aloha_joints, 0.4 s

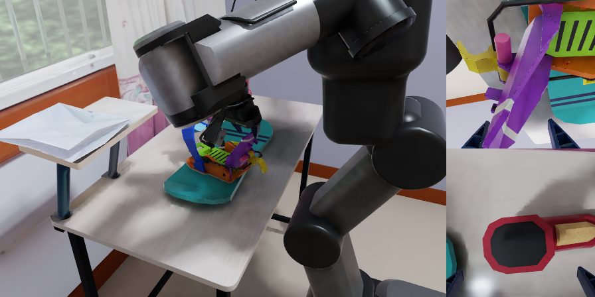R joints -75 -95 94 -72 50 -48 64, 414 -492 214, 31 17 -94, 14 -98 -14, 94. L joints -55 56 -67 -126 -104 -57 119, 224 8 161, -12 -48 -87, 97 -26 1, 46. Camera -64 816 601, 35 -79 -50, -91 -41 0
[-0.963, 0.976, -1.169, -2.192, -1.819, -0.989, 2.079, 0.46, -1.301, -1.664, 1.634, -1.256, 0.877, -0.846, 1.125, 0.93]

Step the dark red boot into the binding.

[-0.858, 1.022, -1.222, -2.306, -1.971, -0.942, 2.015, 0.45, -1.301, -1.664, 1.634, -1.256, 0.877, -0.846, 1.125, 0.94]
